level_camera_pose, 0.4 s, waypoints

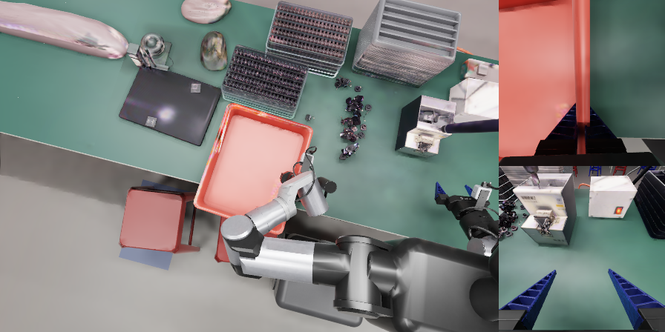R 734 1081 96, 7 61 79, 100 1 -10, 103. L 165 1136 123, -2 96 28, 94 11 -31, 12. Camera 1166, 0 99 15, 100 0 0
R684770274507561579600501490103 L541784281498596528594511469012

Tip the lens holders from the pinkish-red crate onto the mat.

L541784281498596529594511469000
